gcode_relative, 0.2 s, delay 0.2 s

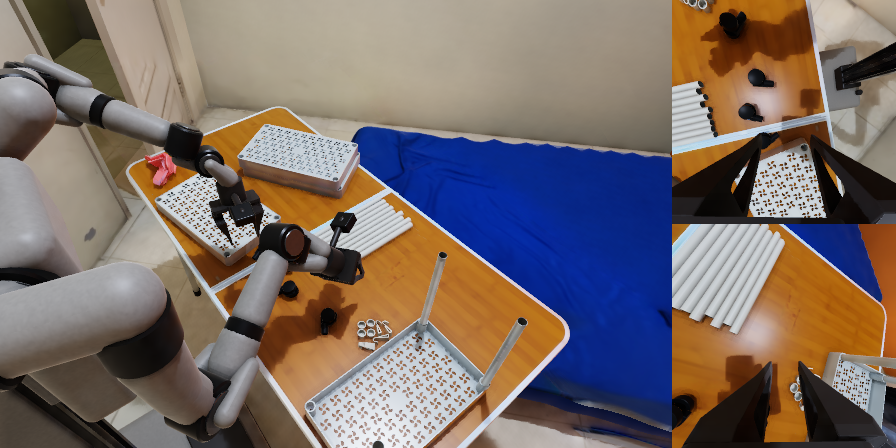R 495 -67 102, 61 -3 -79, 41 -84 35, 32. L 335 138 138, -7 -35 -94, -99 17 1, 58. Camera 134 -507 860, 40 56 -73, 82 -58 0

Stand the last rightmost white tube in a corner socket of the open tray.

T1 G91 G1 X15.3 Y18.8 Z-5.2 A5.5 B-0.6 C-5.5 S26.4
T2 G91 G1 X0.0 Y0.0 Z0.0 A0.0 B0.0 C0.0 S57.8
